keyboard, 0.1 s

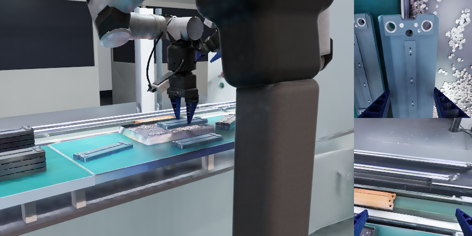R 100 68 1386, -59 58 56, 69 0 73, 103. L 19 238 1108, -2 100 3, -61 -3 79, 53. Camera 298, 0 21 98, 100 0 0

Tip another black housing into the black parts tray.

L> d1 x13
